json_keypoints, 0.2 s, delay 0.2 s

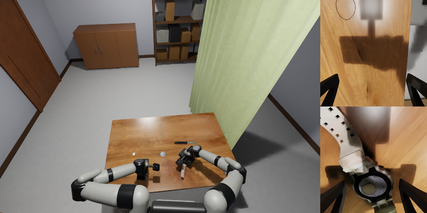R 443 -125 22, -1 0 -100, 71 71 0, 69. L 299 185 125, -2 0 -100, -100 -1 2, 89. Camera -118 49 1195, 70 3 -71, 3 -100 -1
{"right": {"points": [444.3, -125.4, 142.5, 412.0, -156.8, 22.7, 474.9, -93.8, 22.3]}, "left": {"points": [300.8, 184.6, 244.5, 244.1, 184.5, 125.5, 353.2, 185.9, 123.6]}}

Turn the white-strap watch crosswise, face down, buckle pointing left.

{"right": {"points": [444.8, -124.1, 135.7, 415.0, -153.5, 15.8, 473.3, -94.6, 15.5]}, "left": {"points": [302.8, 183.6, 244.5, 246.1, 183.5, 125.5, 355.2, 184.9, 123.6]}}
